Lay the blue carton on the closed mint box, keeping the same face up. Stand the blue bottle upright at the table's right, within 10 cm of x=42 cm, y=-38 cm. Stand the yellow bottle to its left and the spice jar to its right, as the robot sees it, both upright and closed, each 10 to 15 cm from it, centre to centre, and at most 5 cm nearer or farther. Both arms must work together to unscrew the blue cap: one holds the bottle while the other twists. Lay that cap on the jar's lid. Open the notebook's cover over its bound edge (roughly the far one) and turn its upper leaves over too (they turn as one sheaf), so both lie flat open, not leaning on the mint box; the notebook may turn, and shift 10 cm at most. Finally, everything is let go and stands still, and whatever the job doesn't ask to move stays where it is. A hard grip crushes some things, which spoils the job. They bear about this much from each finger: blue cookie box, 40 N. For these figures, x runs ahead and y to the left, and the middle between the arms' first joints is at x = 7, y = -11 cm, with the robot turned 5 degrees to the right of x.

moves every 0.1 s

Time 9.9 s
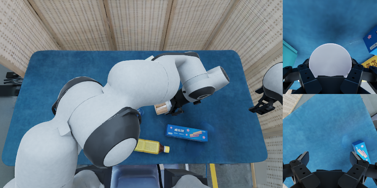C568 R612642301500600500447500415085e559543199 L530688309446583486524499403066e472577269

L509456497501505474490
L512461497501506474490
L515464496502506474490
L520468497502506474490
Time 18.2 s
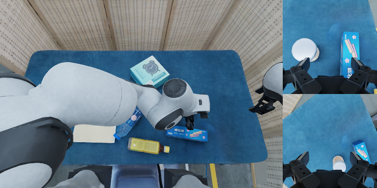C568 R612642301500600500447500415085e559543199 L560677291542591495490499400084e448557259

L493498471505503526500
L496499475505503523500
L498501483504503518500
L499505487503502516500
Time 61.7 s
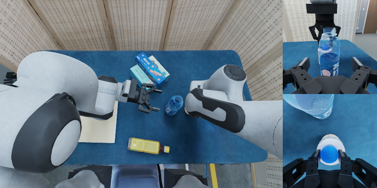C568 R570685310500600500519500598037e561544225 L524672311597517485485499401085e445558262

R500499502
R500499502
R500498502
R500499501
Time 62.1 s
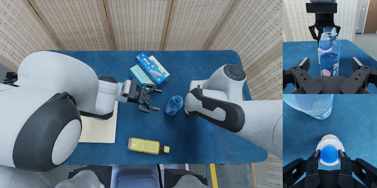C568 R570685311500600500518500598037e561544225 L524672312597517485485499401085e445558262

hold
hold
hold
hold
R500499499499501500525 L499498496501500503500
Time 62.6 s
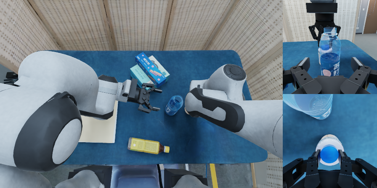C568 R570685311500600500518500598037e561544225 L524672312597517485485499401085e445558262

R500499499499501500525 L498496493501500506500
R500498499499501500525 L495491485502500513500
R500498499499501500517 L492486478503499519500
R500491499499501500509 L489480470504499525500
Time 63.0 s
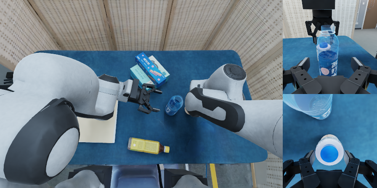C568 R570685311500600500518500598062e561544225 L524672310595526484483499401085e445555257

R500485499 L486476464505498527500
R500471499 L484476461505498528500
R500457498 L482478460505497528500
R500459497 L483483467504497522500
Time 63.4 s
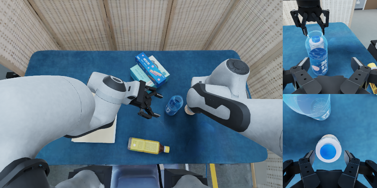C568 R570679312499600499518502598062e561543222 L523667301585550484482499402085e443546238

R501453495 L483487468505497521500
R502451493 L481491468505497522500
R503460493 L483495474504497519500
R503465493 L483495471505496521500
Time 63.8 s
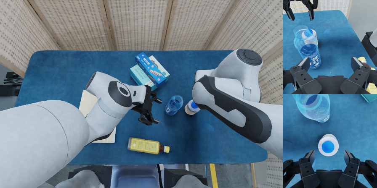C568 R569667312497600499518501598062e563542213 L521664294575565485482498402085e440543224

R504471493501501497500 L481496469505496523500
R504480493500501497500 L479500465506496526500
R504487493500501497500 L479502463507496527500
R505492493500501497500 L478506464508496527500
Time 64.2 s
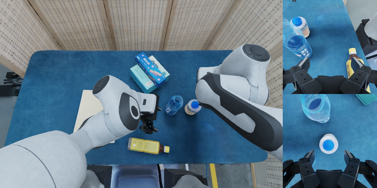C568 R569663312497600500518501598062e564542208 L518665284556582486482496402085e438542213

R505495494500501497500 L477510466509496527500
R505495494500501497500 L477514469509496527500
R505495494500501497500 L477517472509496527500
R504495494500501497500 L477519475510496526500
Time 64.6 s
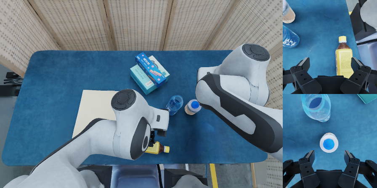C568 R570662312499600499518501598062e563542208 L515669273531594489481495402085e438543203

R503496495 L477521478510496526500
R501498496 L478521481510496525500
R500501496 L480520484509496523500
R500502497 L483516488507496518500
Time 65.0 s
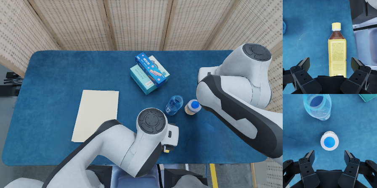C568 R570661311500600499519500598062e563542206 L511675265507600496482497402085e441544199

R500502499 L485513491506496515500
L487511493505497513500
L489510495504497511500
L492508495503497510500
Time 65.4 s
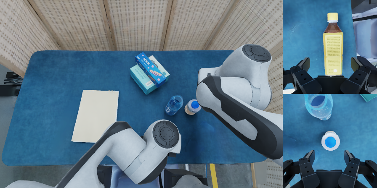C568 R570661310500600499519501598062e563542206 L508678262494600500483499401085e444545197

L494507496502497509500
L496505498502497506500
L496506497502498506500
L496506497502498506500
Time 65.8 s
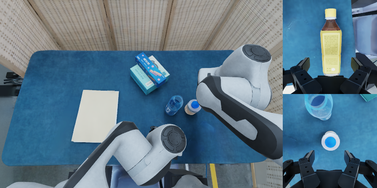C568 R570661310500600499519501598062e563542206 L508680261487599501483499401085e446545198

L495506496502498506500
L497505498501497504500
L497503500501497503500
L497502501501497502500
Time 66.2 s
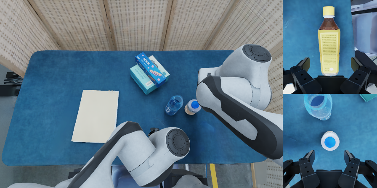C568 R570661311500600500519500598062e563542206 L507681260484599502484499401085e447545199

L497502502
L497501501
L497501501
L497501501
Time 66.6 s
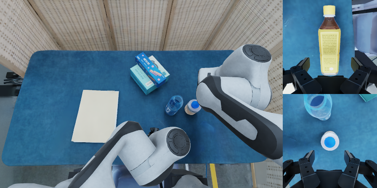C568 R570661311500600500519500598062e563542206 L507681260483599502485499401085e447545199

L498500501
hold
hold
hold
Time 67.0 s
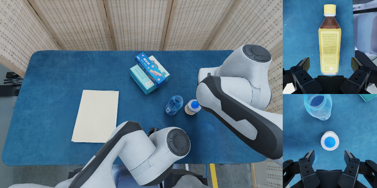C568 R570661311500600500519500598062e563542206 L507681260482598502486499401085e448545199

hold
L499504500
L499508500
L499519500
L499529500
L500537500
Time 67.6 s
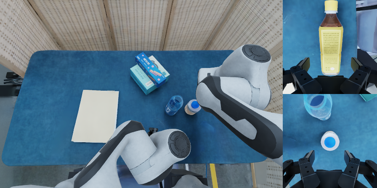C568 R570661311500600500519500598062e563542206 L505685261480598505486502401085e449545203

L501540498498500497500
L503534496497500496500
L505531493496499495500
L505527492496499495500
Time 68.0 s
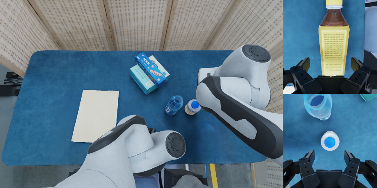C568 R570661311500600500519500598062e563542206 L504693262478597506485503401085e451544218

L505524491496499495500
L507518490495499495500
L507516490495499495500
L507514492496499496500
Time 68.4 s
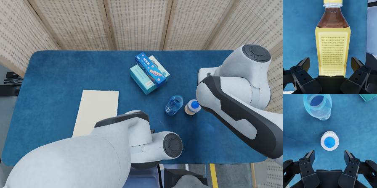C568 R570661311500600500519500598062e563542206 L504698262479598505485502401085e449545231

L506514494497499496500
L506513492496500496500
L505513491496500496500
L505512491497500497500
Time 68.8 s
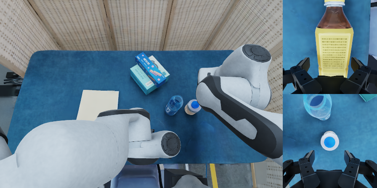C568 R570661311500600500519500598062e563542206 L504700262480598505486502401085e448547237

L505510492497500497500
L506508492497500497500
L506506492497500497460
L505506493498500497460
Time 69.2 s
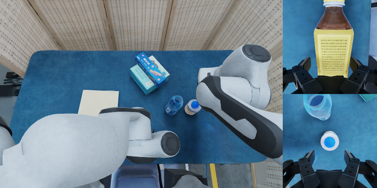C568 R570661311500600500519500598062e563542206 L504701262480598504486501401076e448547240

L504506493498500497460
L504506493498500497460
L503505494498500498460
L502502495498500498460e500502506
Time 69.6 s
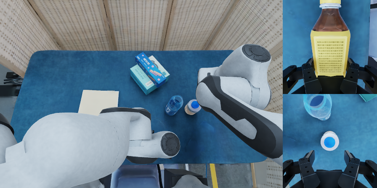C568 R570661311500600500519500598062e563542206 L504701261481598504486501401056e449548240

L502502495498500498460
L502502495498500498460
L502502495
L502502495
L501502495
L501502495
L502494495
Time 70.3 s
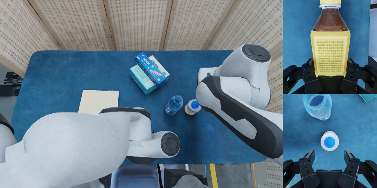C568 R570661311500600500519500598062e563542206 L505701261481598504486501401056e449547239

L502487495498500497490
L503473499498501493490
L500461508500502490490
L498453519503503484490e502491365
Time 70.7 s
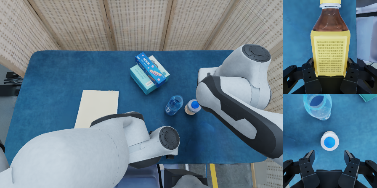C568 R570661311500600500519500598062e563542206 L507698257487599493489491401055e449546231

L500446527505503477490e488494371
L504439533507503470490e473497387
L509434536507503465490e460499407
L510434537506503463490e455500431
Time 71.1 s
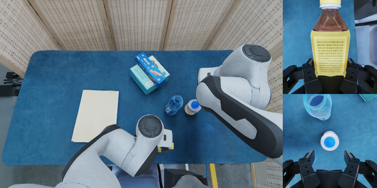C568 R570661311500600500519500598062e563542206 L508687264509599492489493401055e447544209

L508438535504503464490
L506447532502503467490
L506454528500503469490
L506459528499503469490
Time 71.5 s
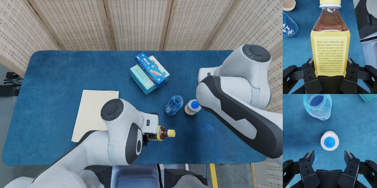C568 R570661311500600500519500598062e563542206 L508675274538592493488497401055e438543203

L507461530498503468490
L510464534498502467490
L513466539499502466490
L516473543499502466490
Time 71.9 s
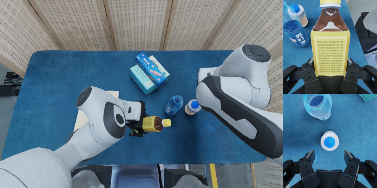C568 R570661311500600500519500598062e563542206 L506668282562578489487497401055e435543209

L518481547499501466490
L519490550499501467490
L519496551499501467490
L519504550499500466490
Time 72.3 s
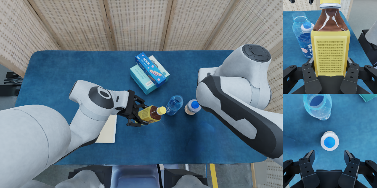C568 R570661311500600500519500598062e563542206 L508668293581557486486496401055e438543226

L518509549499500466490
L517515545500499467490
L516518542500499468490
L515510533502499476490
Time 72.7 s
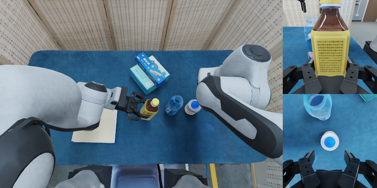C568 R570661311500600500519500598062e563542206 L509676301593533484485494401055e441551251

L513507528503499481490
L513502524504498484490
L512496520505498486490
L510495517505498489490
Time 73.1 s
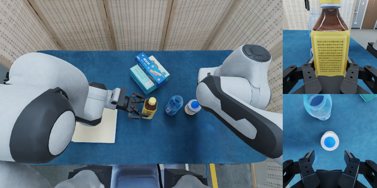C568 R570661311500600500519500598062e563542206 L510683304595524483484494401055e442559264

L509493515505498490490
L509491514505498491490
L509489514505497492490
L509489514505497492490
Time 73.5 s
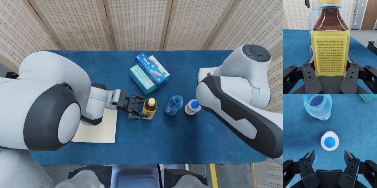C568 R570661311500600500519500598062e563542206 L510686304596523483483494402055e442562268

L508489514505497492490
L508492513505497493490
L508493513505497493490
L508494512505497494490
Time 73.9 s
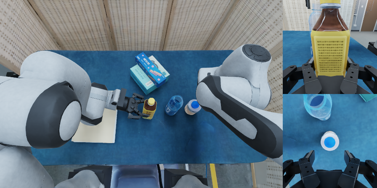C568 R570661311500600500519500598062e563542206 L510686304596521483483495402055e442563269

L508494512505497495490
L508494512505497495490
L508494512505497495490
L508494512505497495490
L508494512505497495490
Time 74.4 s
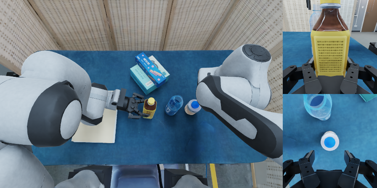C568 R570661311500600500519500598062e563542206 L510686305597520484485496401055e442563269

L507494510505498496490
L506493507503499497490
L504493504
L503493501
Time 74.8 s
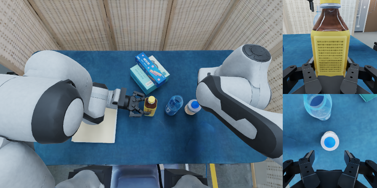C568 R570661311500600500519500598062e563542206 L511687308597518486486500401055e443564270

L502493498
L501494497
L501495498
L500496498
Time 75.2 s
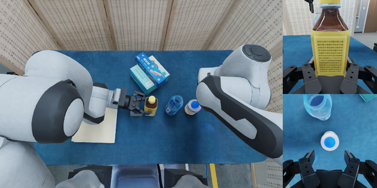C568 R570661311500600500519500598062e563542206 L512686308598517486486500401055e443564270

L499496498
L499497499
L499497499
L499497499
L499498498
L499498498
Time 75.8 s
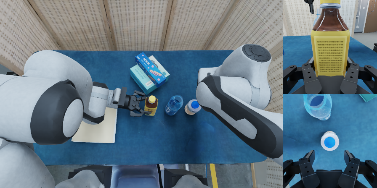C568 R570661311500600500519500598062e563542206 L512685308598517486486500401055e443564270

L499499498
hold
hold
hold
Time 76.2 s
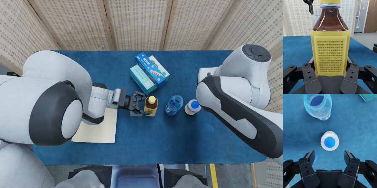C568 R570661311500600500519500598062e563542206 L512685307598517486486500401055e442564270

hold
hold
R495498499500499500523 L499501501500500501529
R490496499500498500523 L498501501500500501529
R479491498501496500519 L498501501500500501529
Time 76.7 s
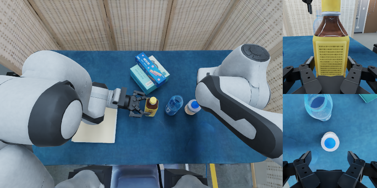C568 R569661311500600499518501598080e563542206 L512684308598517486486500401068e442563269

R469486497501494500509 L497503500500500501521
R461482495501492500500 L492504499500500501512
R456479494501492500500 L487504498
R455479493502492500500 L476500500
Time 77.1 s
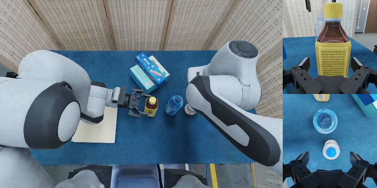C568 R558657310500600499508501600085e563542204 L512682309598517487487501401085e442562268

R455480492502492500500 L467495501
R455483492502493500500 L458491502
R455485491502493500500 L454489502
R455487490502493500500 L452491501499502506460
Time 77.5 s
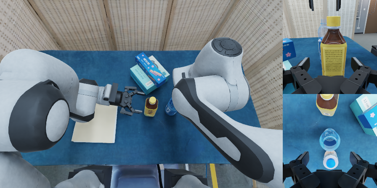C568 R543653309499600500498500600085e563543201 L501677311598517487487501401083e437559265

R456489489502494499500 L451495499498502510460
R456491487501494499500 L451501498498502516460
R456493486501494499500 L451506497498502521460
R456495484501494499500 L450512497499502525460
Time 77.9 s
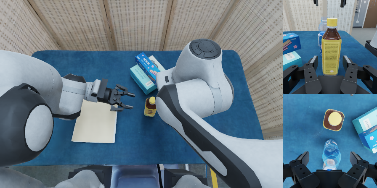C568 R529651306499600501488499599085e563543199 L488675311595528485486497401047e434555258

R457497483502494499500 L450514497499502527460
R458500481502494500500 L449516498499502528460
R459502480502494500500 L449518498499502529467
R461506479502494500500 L449519499499502529477
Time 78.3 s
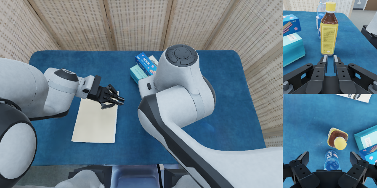C568 R515651301498600500478499598085e562543199 L474677311584551483486491401008e432550250

R462509478503494500500 L449520500499503529487
R463514477503494500500 L450521501499503528500
R464518477503494500500 L450522503499503528500
R465522477503494500500 L450523505499502528500
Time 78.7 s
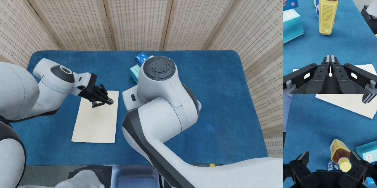C568 R503653293498600501469499595085e561543199 L460680312568570480487485402001e432547244

R466525477503494500500 L450523506499502529500
R467529478503494500500 L450523507499503529499
R468531479503494500500 L450523507499503528499
R469533480503494500500 L450523507499503528499
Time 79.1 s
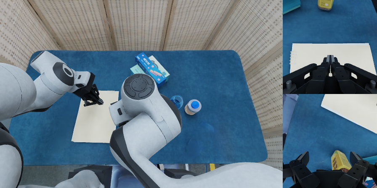C568 R493660286498600501460498591085e559542202 L446684313547585477490479403001e432547243

R469534481503494501500 L449523507500503528499
R468535484503494501500 L449523506500503528499
R468537486503493501500 L450524505500503527499
R468538488502493501500 L452525501499503526499
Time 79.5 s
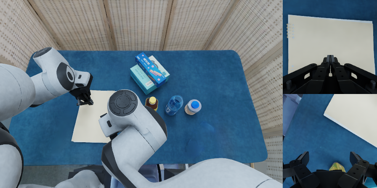C568 R483669281497600502451497587085e554542208 L432688313523594475495476403001e432547243

R468539489502493501500 L453526499499503526499
R468540490502493500500 L462524500499503521499
R467539492503493500500 L470522501500503517499
R466540494503493500500 L481518503500503511499
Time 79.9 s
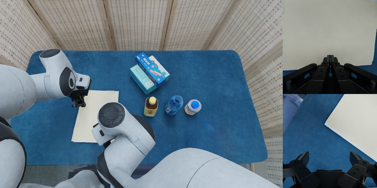C568 R475679276497600503444496582085e546543216 L423691311505596473500473404001e432547244

R465541495503493501500 L487515504500503507499
R466541495502493501500 L491513505501503505499
R469539495502493501500 L492512505501504504499
R474532497502495501500 L492512505501504504499
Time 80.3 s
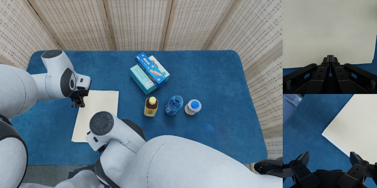C568 R467690274497600504437495577085e537546226 L421692311502596473500473404001e432548245

R477527497502496501500 L493512505501504503499
R480522498502497501500 L494511504500503503499
R482518499502497502500 L496508503
R485515500502498502500 L498504503
